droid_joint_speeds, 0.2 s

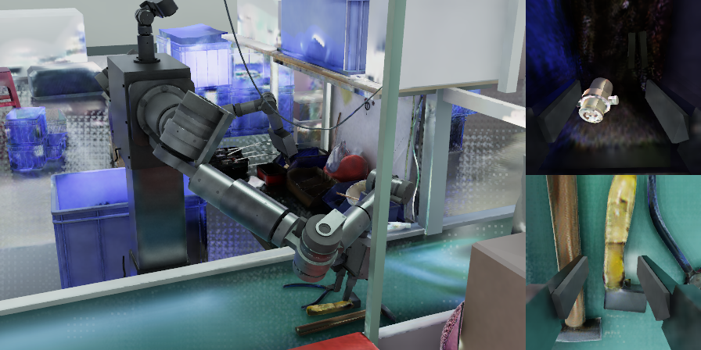R joints 147 -45 -134 -84 71 121 -152, 365 -460 56, -26 -1 -97, -1 100 -1, 39. L joints -123 -71 115 -80 -22 84 -20, 656 491 52, 35 0 -94, 1 -100 0, 52. Camera -334 -1657 871, 35 87 -34, 93 -37 0

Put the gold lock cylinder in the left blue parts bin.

[0.00, 0.00, 0.00, 0.00, 0.00, 0.00, 0.00, 0.51, -0.04, 0.02, -0.02, -0.08, -0.03, 0.11, -0.01, 0.35]
